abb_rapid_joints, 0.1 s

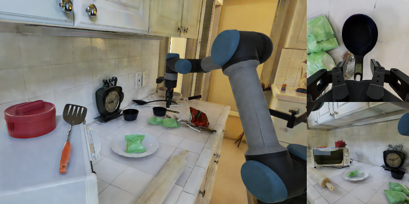R joints -249 -55 72 -107 -90 -54, 382 -618 84, -1 0 -100, -26 -97 0, 47. Camera 496 523 461, -2 -95 -31, -100 0 6
MoveAbsJ [-248.9,-55.4,72.4,-106.7,-90.0,-54.1], vmax, fine, tool0;
g_MoveTo 47.1;

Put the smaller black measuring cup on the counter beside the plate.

MoveAbsJ [-249.4,-56.1,73.3,-107.1,-90.0,-54.6], vmax, fine, tool0;
g_MoveTo 47.2;
